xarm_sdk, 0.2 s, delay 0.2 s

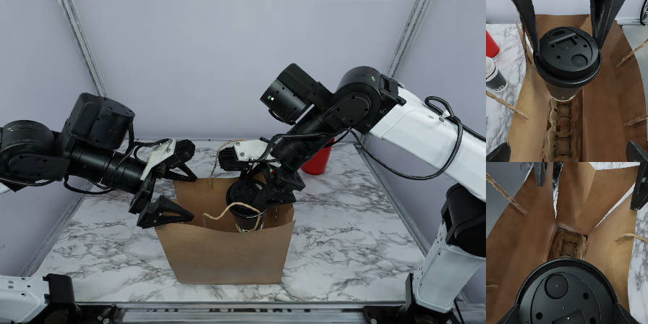R 129 -15 320, -6 59 -80, 95 27 13, 71. L 121 104 313, 9 -82 -57, -100 -9 -2, 93. Camera -176 7 647, 77 -1 -64, 0 -100 2
right.set_servo_cartesian([129.1, -14.9, 320.0, 171.1, -35.7, 111.1])
right.set_gripper_position(644)
left.set_servo_cartesian([121.5, 103.6, 313.3, -177.6, -55.2, -86.8])
left.set_gripper_position(845)

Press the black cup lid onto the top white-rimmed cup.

right.set_servo_cartesian([128.7, 15.9, 254.5, 170.3, -32.5, 108.9])
right.set_gripper_position(604)
left.set_servo_cartesian([122.6, 107.1, 302.8, -179.8, -52.8, -84.5])
left.set_gripper_position(850)
